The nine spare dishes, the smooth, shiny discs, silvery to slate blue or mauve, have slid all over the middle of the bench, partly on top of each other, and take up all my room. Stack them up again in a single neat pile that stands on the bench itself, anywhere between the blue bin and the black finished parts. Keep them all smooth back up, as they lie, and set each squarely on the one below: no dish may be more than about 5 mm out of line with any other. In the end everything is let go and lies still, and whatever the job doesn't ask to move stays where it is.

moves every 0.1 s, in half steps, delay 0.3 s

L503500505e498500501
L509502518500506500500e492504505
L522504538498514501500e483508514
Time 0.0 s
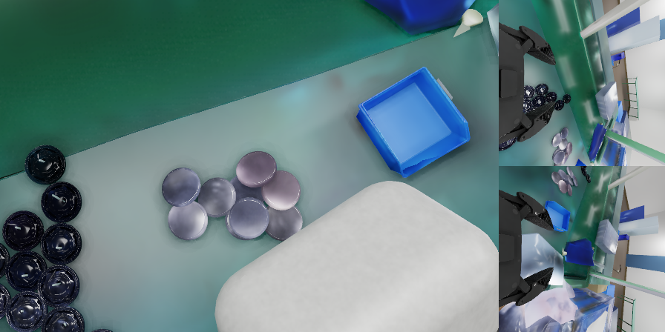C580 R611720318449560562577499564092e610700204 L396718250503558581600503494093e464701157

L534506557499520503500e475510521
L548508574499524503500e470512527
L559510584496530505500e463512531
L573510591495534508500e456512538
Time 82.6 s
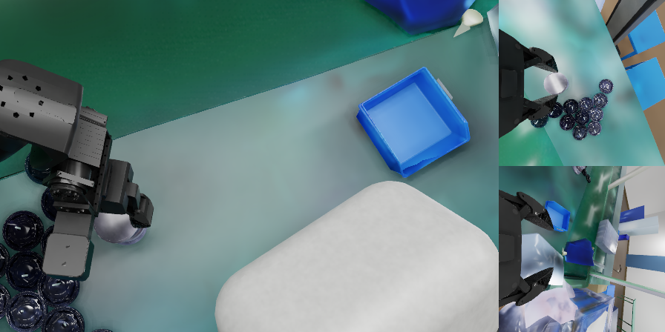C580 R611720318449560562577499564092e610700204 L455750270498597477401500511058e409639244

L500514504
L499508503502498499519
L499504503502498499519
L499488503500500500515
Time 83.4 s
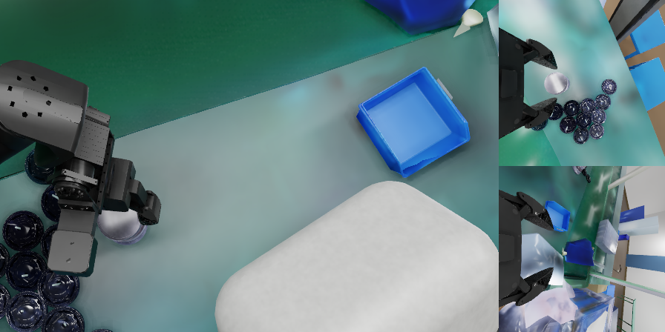C580 R611720318449560562577499564092e610700204 L455753271498597477401501511074e410640245

L499484503
L499494503
hold
hold
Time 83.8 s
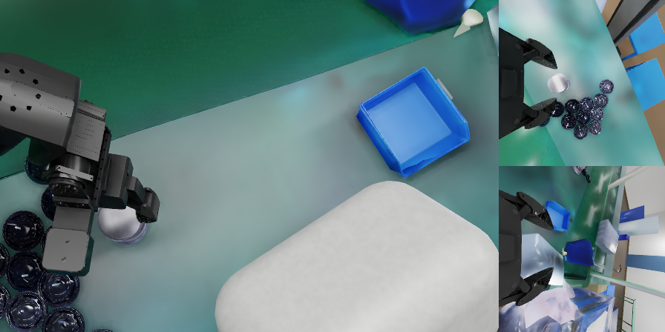C580 R611720318449560562577499564092e610700204 L455747271498597477401501511075e409638244

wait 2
L499478503e497488495
L499428503e492462484
L499390503e488444474
L499404506e491450475
L499456506e497476488
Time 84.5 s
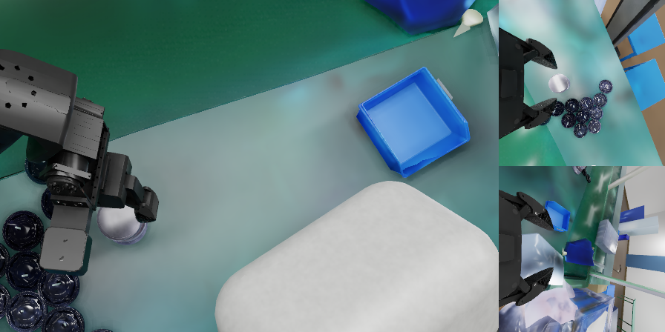C580 R611720318449560562577499564092e610700204 L455743271498597477401501511075e409636243

L498492501
hold
hold
hold
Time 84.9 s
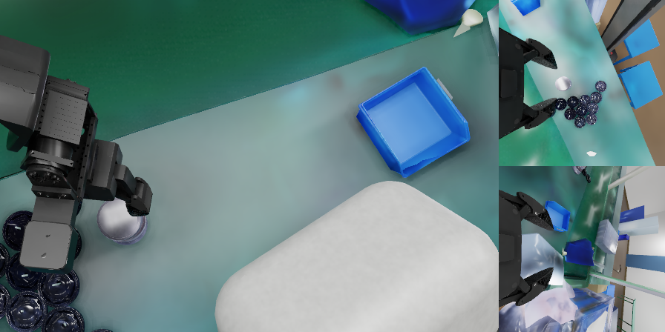C580 R611720318449560562577499564092e610700204 L455729272498597478401501511075e407628240

hold
hold
hold
hold
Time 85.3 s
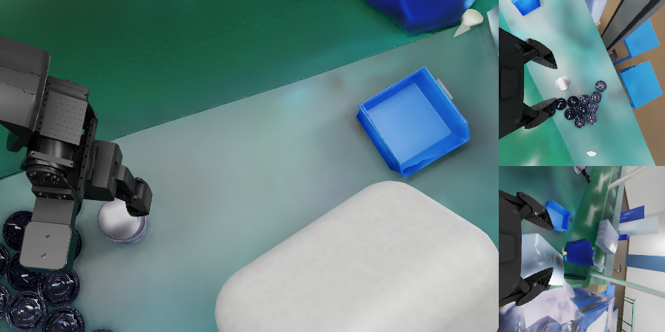C580 R611720318449560562577499564092e610700204 L455729271498597478401501511075e407628240

hold
hold
hold
hold
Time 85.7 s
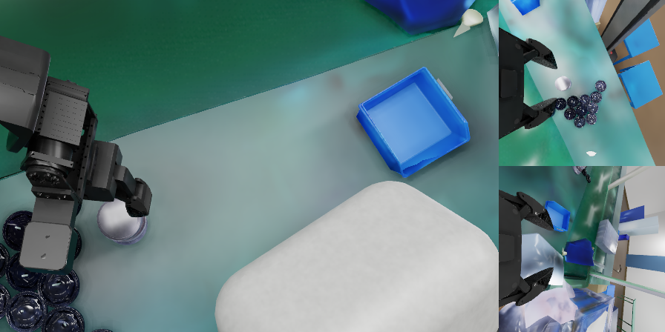C580 R611720318449560562577499564092e610700204 L455729271498597478401500511075e407628240

hold
hold
hold
hold
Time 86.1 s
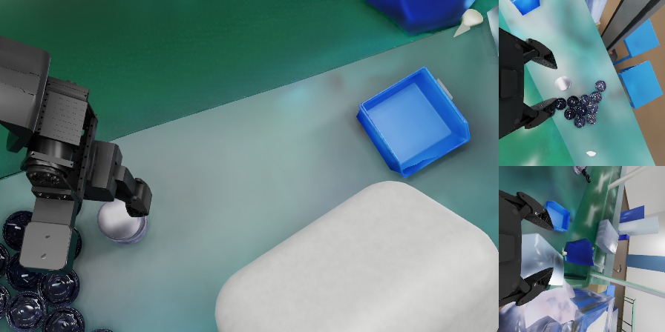C580 R611720318449560562577499564092e610700204 L455729271498597478401500511075e407628240

done
